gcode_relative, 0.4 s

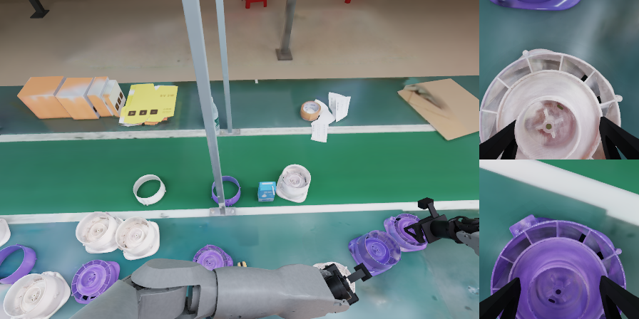R 468 -588 68, 40 15 -90, 35 -94 0, 68. L 274 -258 62, 18 -39 -90, -91 -43 1, 69. Base. Head 0 55. Camera 162 61 937, 58 1 -82, 0 -100 0

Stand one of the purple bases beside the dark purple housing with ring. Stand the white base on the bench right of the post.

T1 G91 G1 X-3.4 Y15.2 Z22.4 A1.2 B0.6 C0.3 S69.4
T2 G91 G1 X-8.4 Y2.5 Z18.6 A1.1 B0.7 C-0.5 S69.4
